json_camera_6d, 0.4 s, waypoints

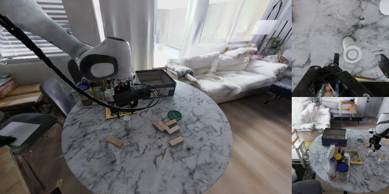R -105 89 552, -3 82 57, -87 26 -42, 68. Camera 505, 1 -82 -58
{"arm": {"position": [-0.105, 0.089, 0.552], "rotation": [0.494, 0.504, -0.709, -0.869, 0.260, -0.420], "gripper": 0.068}}

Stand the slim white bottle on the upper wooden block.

{"arm": {"position": [-0.100, 0.112, 0.573], "rotation": [0.492, 0.504, -0.710, -0.870, 0.281, -0.404], "gripper": 0.062}}
